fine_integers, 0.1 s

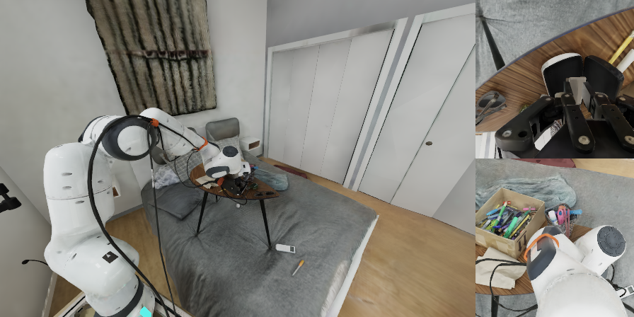R 644 -121 63, 47 13 -87, 13 97 22, 20. Camera -80 -462 614, 83 38 -41, 41 -91 -1
64437,-12091,6269,2522,26424,2490,1961

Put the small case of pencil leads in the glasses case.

64912,-11689,6356,2385,26523,2876,0
